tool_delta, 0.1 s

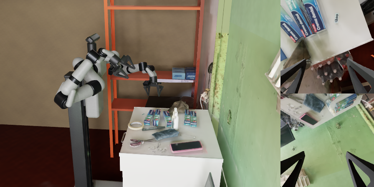R -57 425 1518, 78 62 -8, 38 -37 85, 89. L 97 697 1884, 2 97 -24, -82 15 55, 89. Camera 819, 0 34 94, 100 0 0

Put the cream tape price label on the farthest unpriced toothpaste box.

L528504513494500502500
